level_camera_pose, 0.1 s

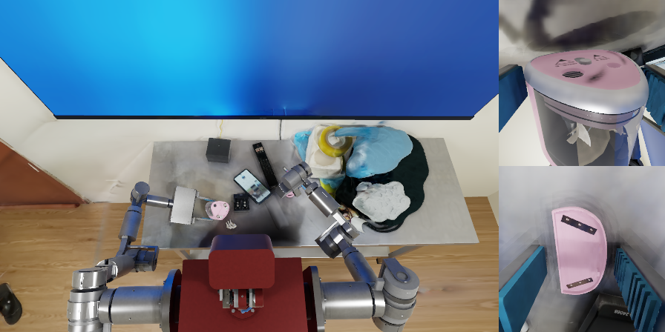R 181 1293 513, -8 99 12, -81 0 -59, 48. L -150 1275 415, 89 45 0, 12 -24 96, 73. Camera 1311, 1 90 44, 100 -1 0
R545823378492599512419500441048 L462819354589545500512476596073

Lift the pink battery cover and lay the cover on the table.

R545824378492599511419500441048 L462819353588547499513477596033
